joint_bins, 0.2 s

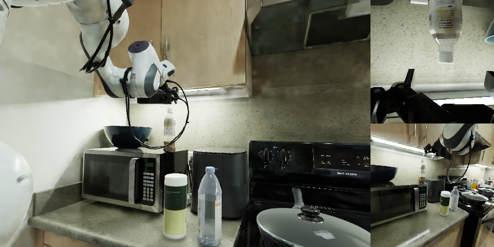R joints 13 7 2 -106 2 182 0, 765 198 514, 90 23 -37, -25 97 2, 88. Camera -35 -296 364, 89 44 6, 44 -90 2

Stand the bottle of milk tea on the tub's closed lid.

128 128 128 128 128 128 128 254
